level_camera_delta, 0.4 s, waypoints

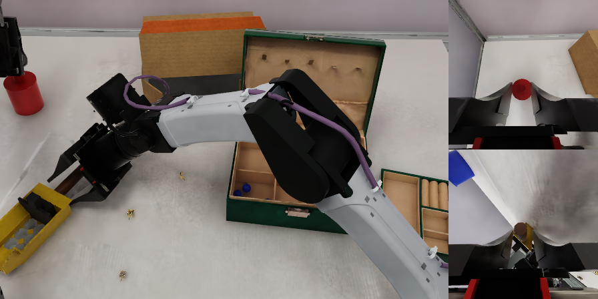R -263 666 523, -73 68 9, 61 71 -36, 45. L -395 578 759, 3 40 92, 100 0 -3, 39. Camera 699, 1 74 67, 100 -1 0

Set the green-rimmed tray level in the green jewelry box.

R538464493501498495501 L500500500500500500501
